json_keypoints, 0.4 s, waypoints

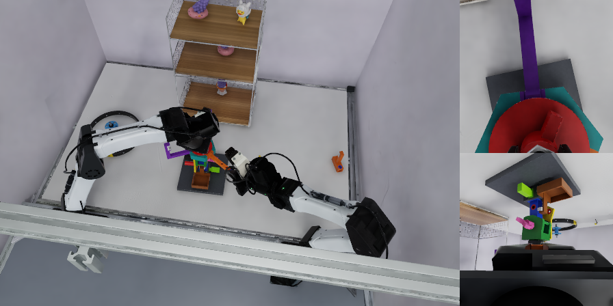R 192 -101 170, 48 73 -49, -84 55 0, 12. L 265 10 202, 47 -9 -88, -20 -98 -1, 26. Camera -390 -180 1202, 53 7 -84, 15 -99 1
{"right": {"points": [134.8, -188.5, 228.7, 205.5, -109.8, 169.9, 178.6, -92.1, 170.0]}, "left": {"points": [208.1, 20.7, 307.0, 260.3, -12.8, 201.8, 269.6, 32.5, 202.1]}}

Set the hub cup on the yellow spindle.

{"right": {"points": [134.6, -189.0, 227.8, 200.2, -106.8, 169.2, 183.4, -95.8, 169.2]}, "left": {"points": [213.2, 28.7, 304.9, 261.7, -5.2, 200.0, 270.0, 13.0, 199.9]}}
